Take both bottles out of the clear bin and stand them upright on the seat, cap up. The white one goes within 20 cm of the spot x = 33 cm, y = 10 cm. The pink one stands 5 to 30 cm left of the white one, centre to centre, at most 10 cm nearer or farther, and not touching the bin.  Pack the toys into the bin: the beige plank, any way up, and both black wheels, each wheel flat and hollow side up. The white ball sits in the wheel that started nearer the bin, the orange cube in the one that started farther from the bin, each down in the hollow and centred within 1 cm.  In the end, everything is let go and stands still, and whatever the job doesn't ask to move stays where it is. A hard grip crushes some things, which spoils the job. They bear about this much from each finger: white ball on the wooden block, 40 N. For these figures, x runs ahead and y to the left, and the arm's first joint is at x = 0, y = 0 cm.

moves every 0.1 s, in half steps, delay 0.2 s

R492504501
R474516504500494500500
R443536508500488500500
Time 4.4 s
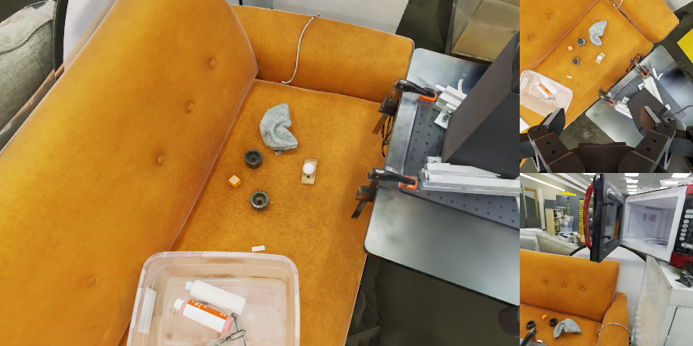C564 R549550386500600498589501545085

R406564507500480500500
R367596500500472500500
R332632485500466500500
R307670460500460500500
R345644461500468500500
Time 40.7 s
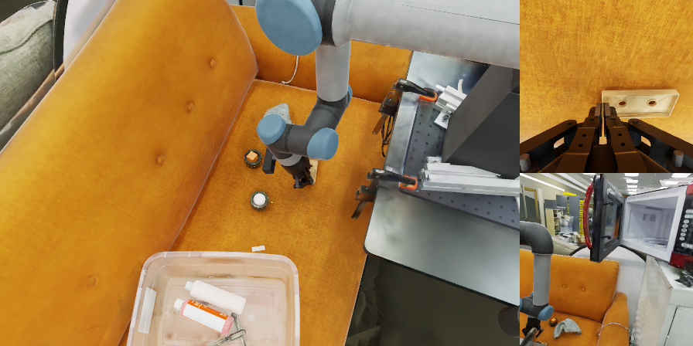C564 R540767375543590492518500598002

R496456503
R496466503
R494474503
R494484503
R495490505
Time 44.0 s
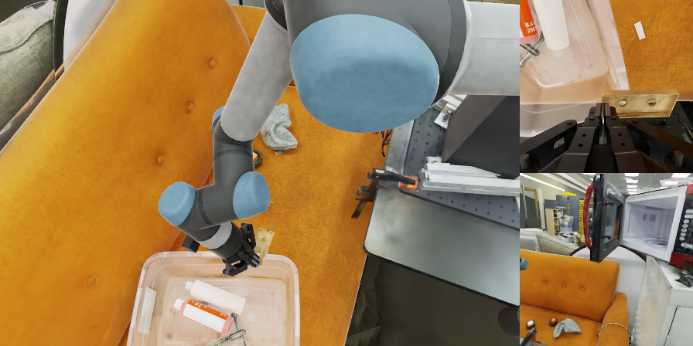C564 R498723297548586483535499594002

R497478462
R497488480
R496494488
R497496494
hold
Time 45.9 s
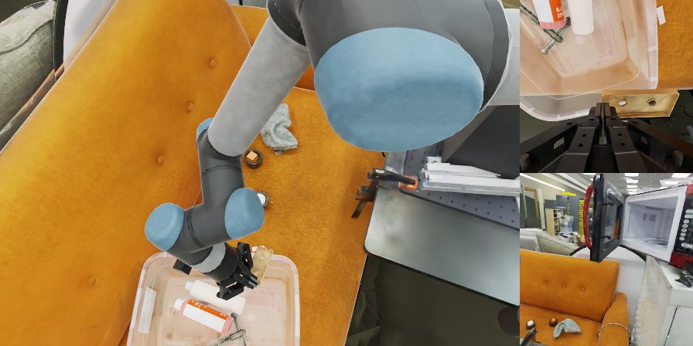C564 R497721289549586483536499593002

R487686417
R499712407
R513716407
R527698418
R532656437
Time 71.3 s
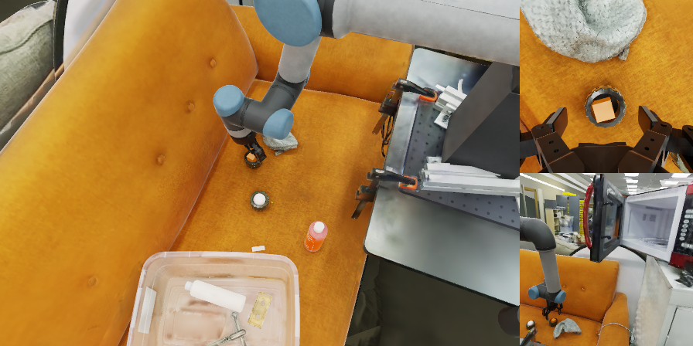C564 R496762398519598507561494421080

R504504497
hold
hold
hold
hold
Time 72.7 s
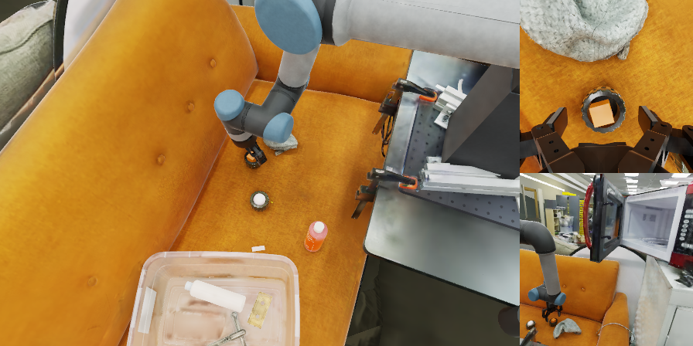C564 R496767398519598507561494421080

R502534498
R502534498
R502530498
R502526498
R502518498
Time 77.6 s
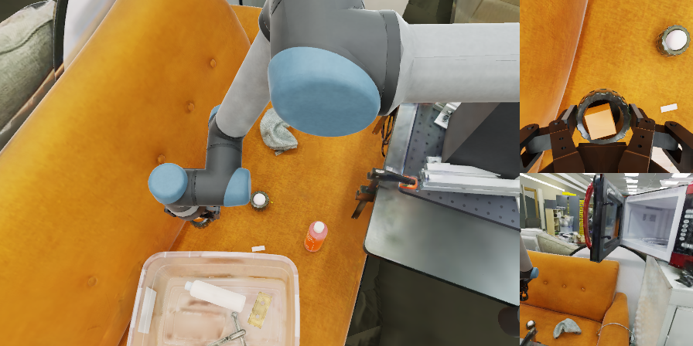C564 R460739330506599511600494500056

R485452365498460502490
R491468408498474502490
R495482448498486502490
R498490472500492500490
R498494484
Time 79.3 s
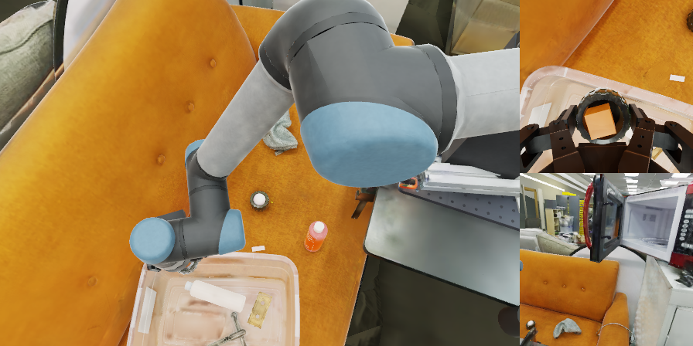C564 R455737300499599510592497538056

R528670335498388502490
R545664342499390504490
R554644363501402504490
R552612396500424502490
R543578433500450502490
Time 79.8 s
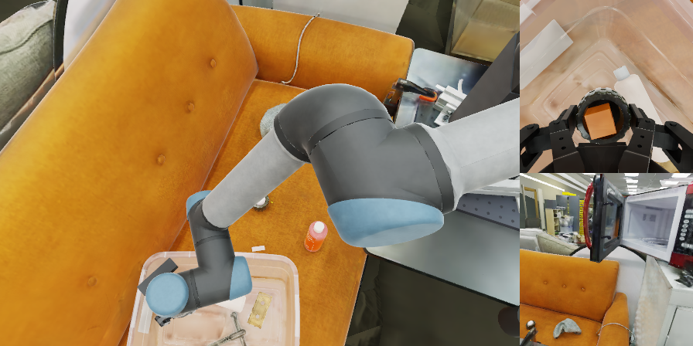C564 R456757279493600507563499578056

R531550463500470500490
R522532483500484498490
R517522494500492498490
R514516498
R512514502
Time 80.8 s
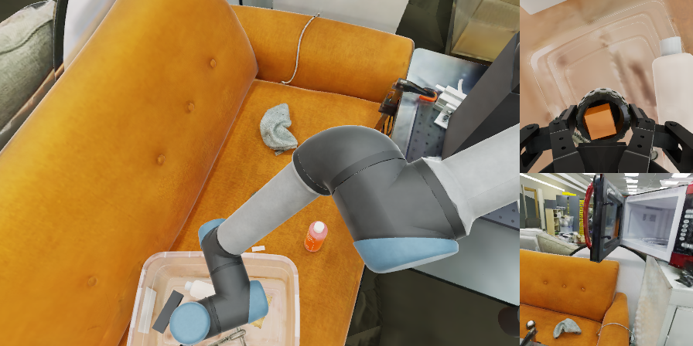C564 R461767270491599505544499590056

hold
R498496500
R498496500
hold
R498496500
R496496499
R496494499
R496496499
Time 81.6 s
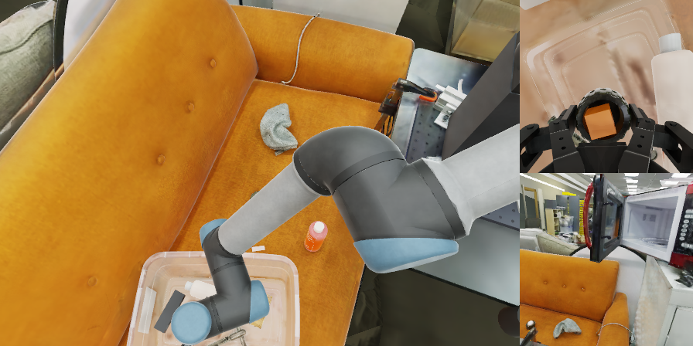C564 R462767271491599505544499590056

R496496499
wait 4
R498508500
R496514503
R496520503
R501524504
R505524505
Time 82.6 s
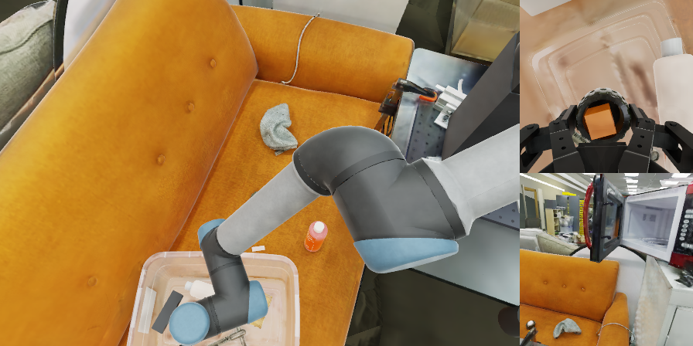C564 R460767270491599505544500590056

R507520505
R509518505
R509516507
R509514507502500498514
R509512507502500498513
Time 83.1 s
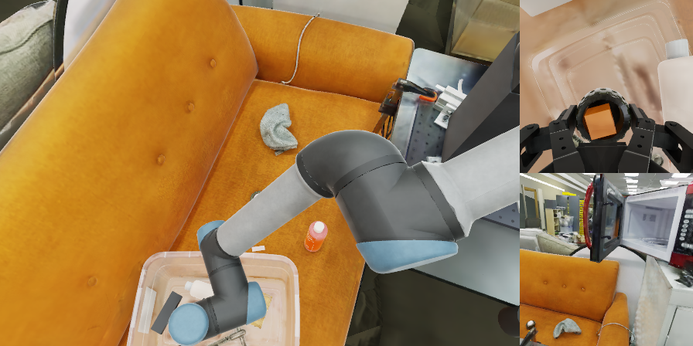C564 R460768270490599505544500590056

R509510507502500498513
R509510505500500498513
R506508503500500498511
R505504503
R502494502
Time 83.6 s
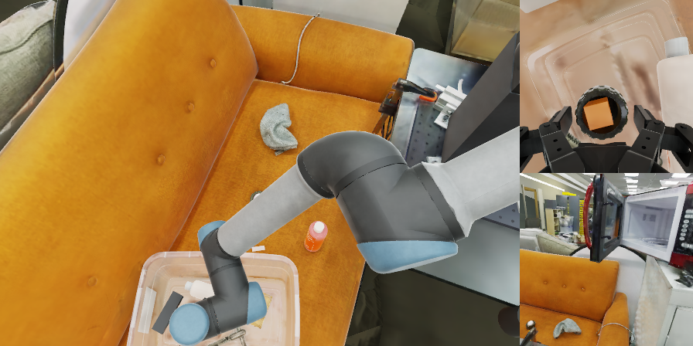C564 R461770270491599505544499590070

R500482500
R498470500
R494460497
R492454497
R491450495
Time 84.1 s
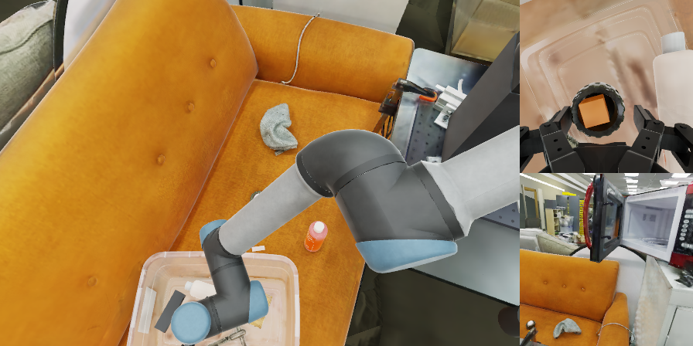C564 R462769271492600505544498590070

R491450495
R489448495
R489458495
R489466495
R489476495
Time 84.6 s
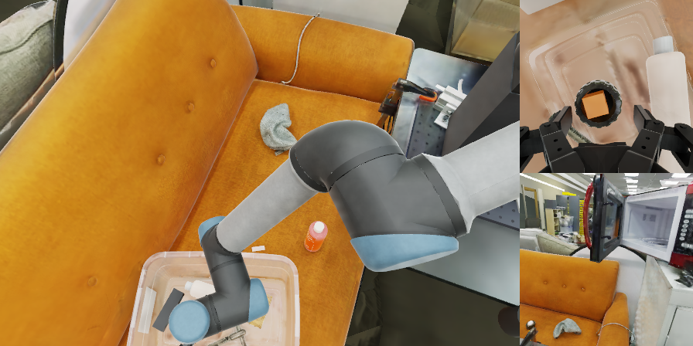C564 R462763271492600505544498590070

R489482495
R491484495
R491486495
R491488495
R494490497
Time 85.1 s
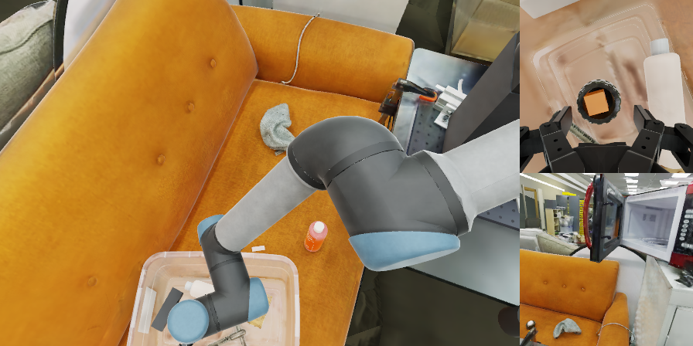C564 R462761271492600505544499590070

R496494499
hold
hold
hold
R502504500
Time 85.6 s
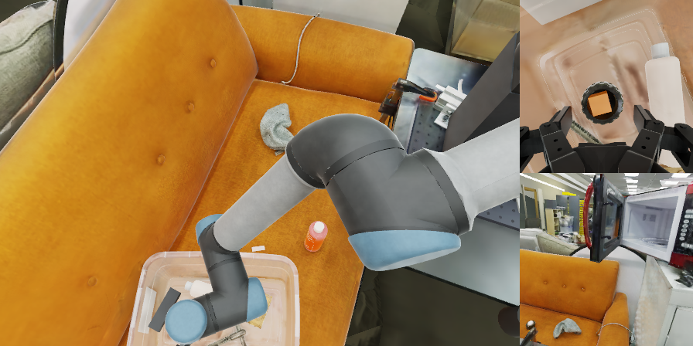C564 R461760271491600505544499590070

R502504500
hold
R502504500
R502504502
R504504501
R504504501
R504504501
R502504502
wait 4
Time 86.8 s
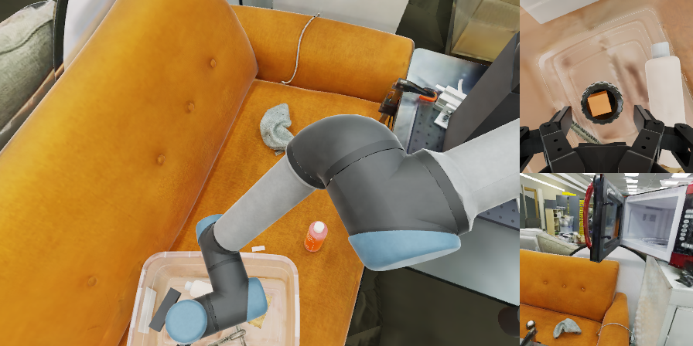C564 R461761271492600505544499590070

hold
R505498509501498494500
R523494535503492477500
R545486566506486457500
R567472594505482437500
R579458604502480429500
R573454591499482436500
R553460565498488454500
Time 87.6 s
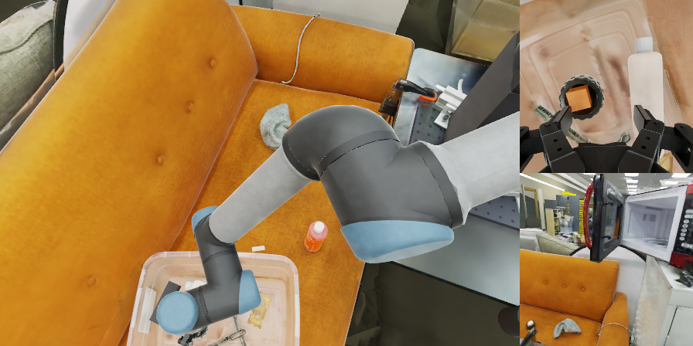C564 R469760281514599508536487592070

R531468538498492472500
R515478520498496486500
R503484508499498494500
R498488502
R496490501
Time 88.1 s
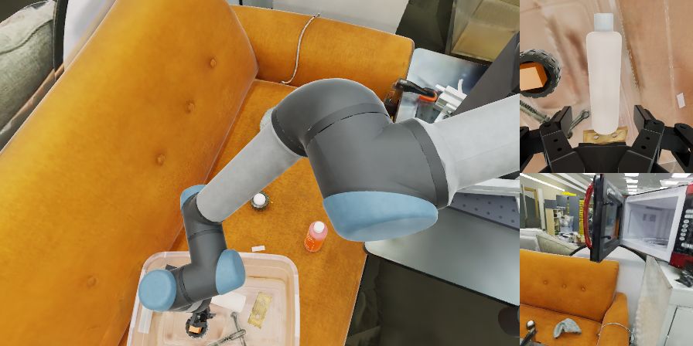C564 R475756287529595508530483594070

R494492501
R496494501
R496496501
hold
hold
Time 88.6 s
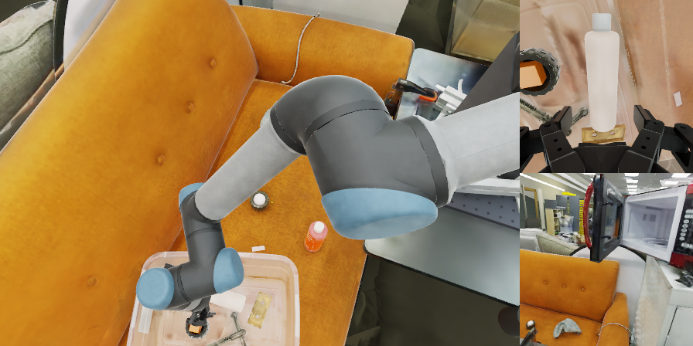C564 R474755287530595508529483594070

hold
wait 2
R502508500500502498485
R502514502499502496485
R505522503499502496485
R507530505
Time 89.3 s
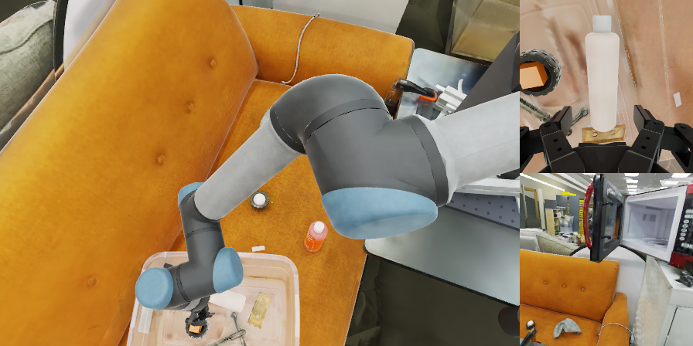C564 R473755287530595508530483594065

R507536507500500498495
R509540507
R509542507
R509544507
R509544507
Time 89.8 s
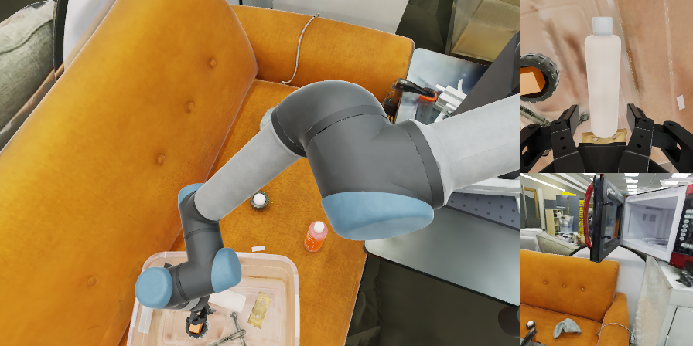C564 R473759288530595507530483594055

R509544509
R509544509
R509542509
R509538507
R509534507
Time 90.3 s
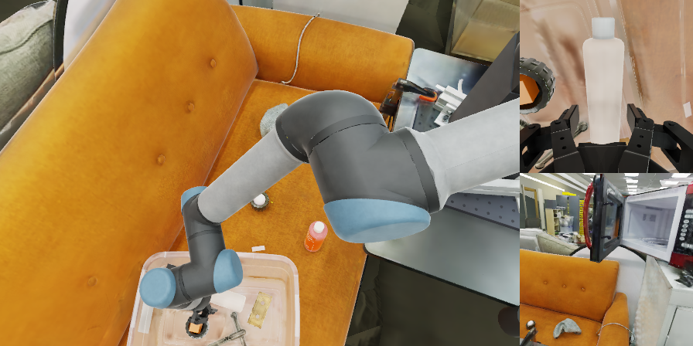C564 R474764289530595507530483594055

R509526505
R509520505
R509516505500500498467
R507512505500500498467
R506510503500500498467
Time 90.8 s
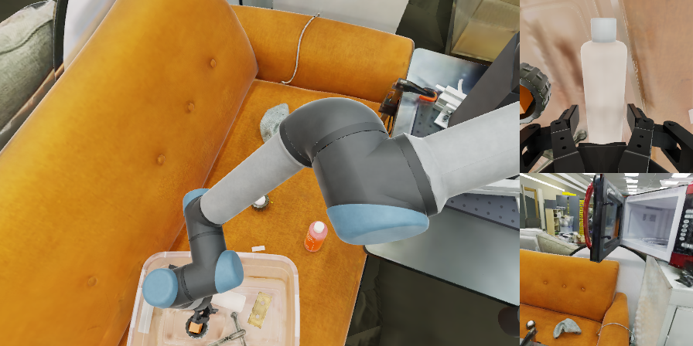C564 R474767289530595507530483594055

R504506501
R504502499500500500477
R504500499500500500483
R504500499500500500483
R504500499500500500483
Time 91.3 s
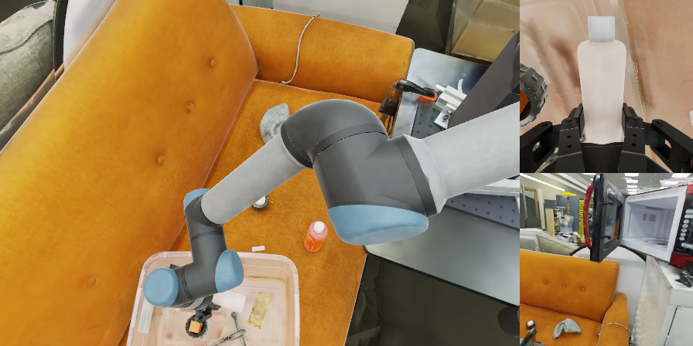C564 R474768289531595507530483594038

R504490499
R504480499
R504472499
R502464500
R496456499
R494452499
R492450497
R492450497
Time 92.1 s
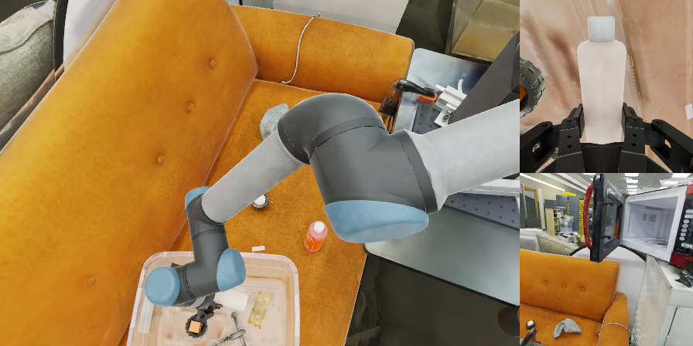C564 R476765290531595507530483594038

R492458497
R492468497
R492476497
R492482497
R492484497
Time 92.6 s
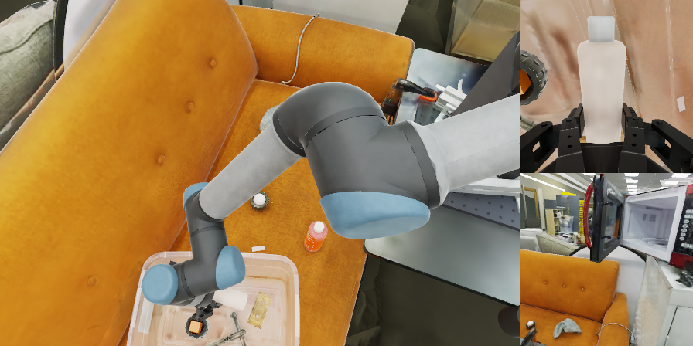C564 R476761290531595507530483594038

R492486497
R492488497
R494492497
R496496499
hold
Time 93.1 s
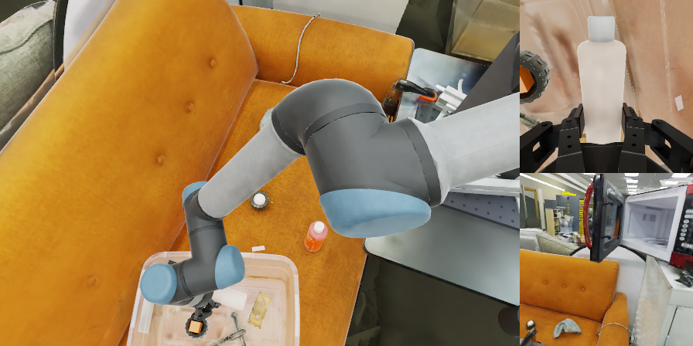C564 R475759290531595507530483594038

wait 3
R502492502502504498490
R505466505509514495490
R512426511517530492490
R521378517529546488490
R534336526539560487490
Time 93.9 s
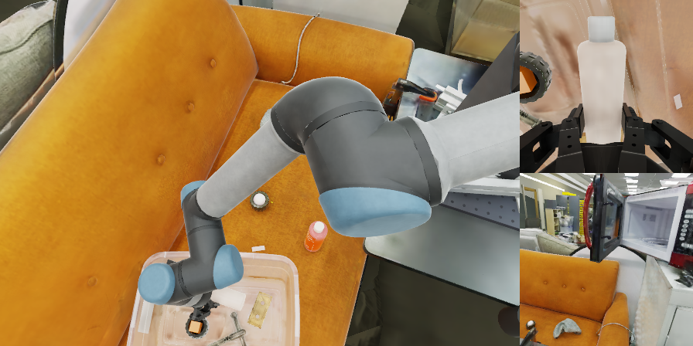C564 R475757290532594508533481593038

R547304532548568485490
R561288536553570487490
R570288537553568487490
R569310535549558489490
R560352528539546493490
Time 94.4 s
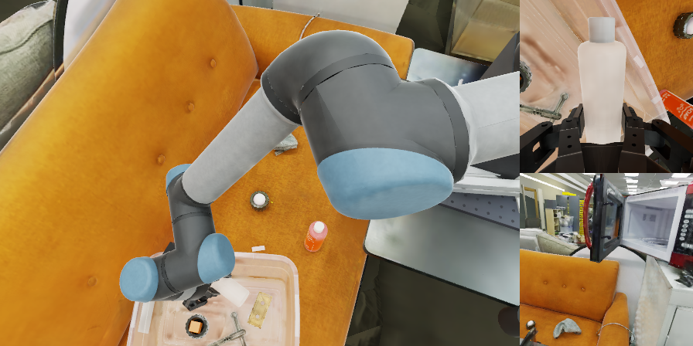C564 R482727295543588517560458568038

R543400518525530494490
R528440510516518498490
R515468506508508499490
R508484503
R506492501
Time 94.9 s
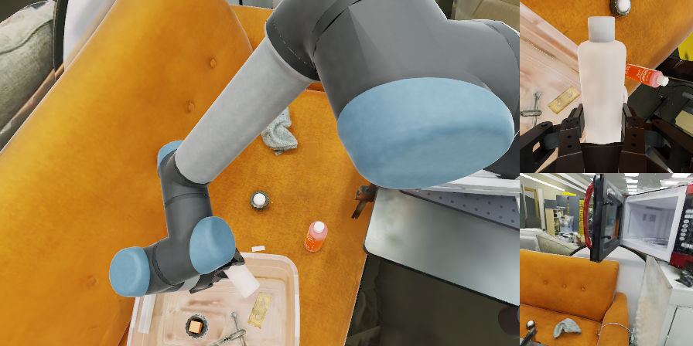C564 R487712298549585521568448551038

R504496499
hold
hold
hold
R500504502502502500490
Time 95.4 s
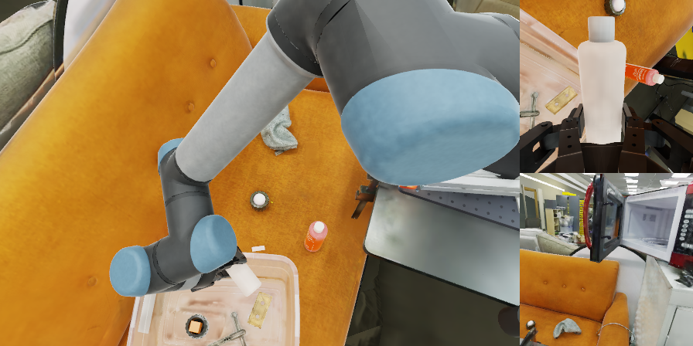C564 R488712298549584522568447551038

R504510514506506499490
R511520533512512498490
R518534556520522497490
R529548581528530496490
R540562603538540495490
R553574624546546494490
R566582642553552493490
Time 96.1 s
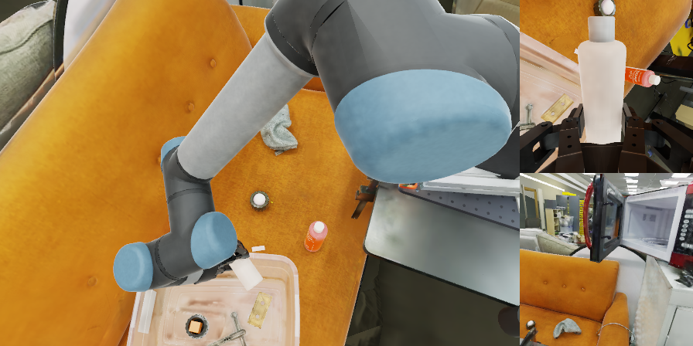C564 R490715304552582525572443539038

R578588655560556494490
R591590665566560495490
R602592672572562494490
R615592676578562495490
R627590674580562495490
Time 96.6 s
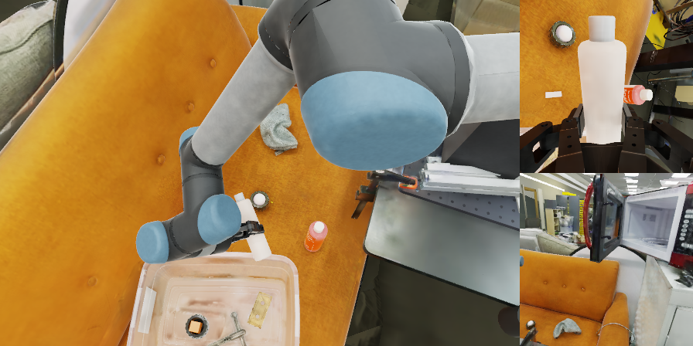C564 R500726326562572532576435499038

R637586671584558494490
R646582666584556494490
R653576657584552494490
R656570648584548496490
R656566636582544497490
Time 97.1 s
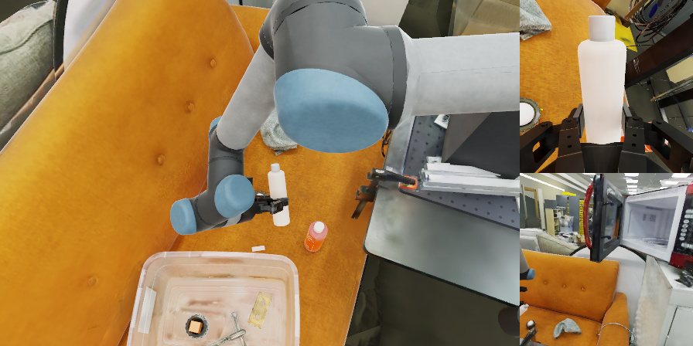C564 R521739354575554538565447446038

R654560624580538497490
R650554610576534498490
R645548597570528496490
R637542584564524497490
R627536571558520498490
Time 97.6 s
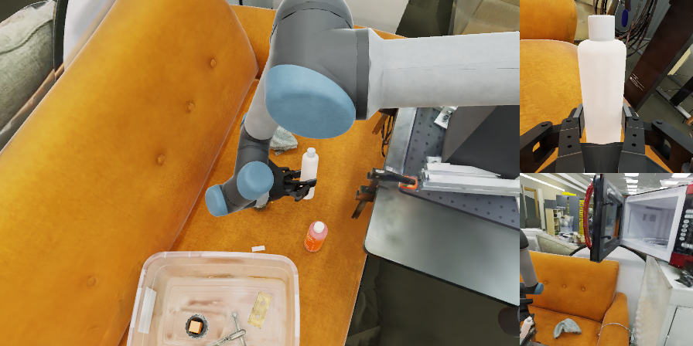C564 R542747372583536541552475418038

R613530561550516497490
R598526549542514498490
R582520537534510497490
R562516526524508499490
R542512514516504498490
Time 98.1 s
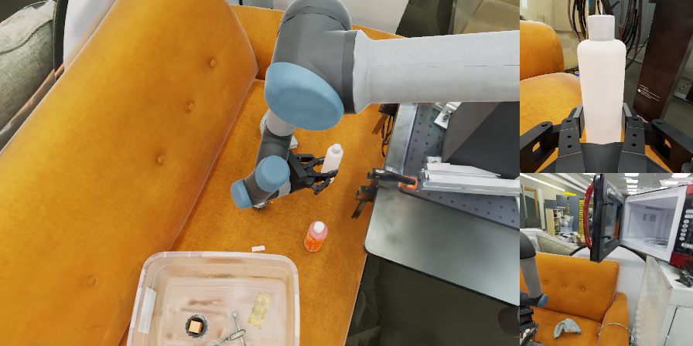C564 R557751381587525543545497411038

R529510508508502499490
R521508503
R514506502
R512506500
R510506501
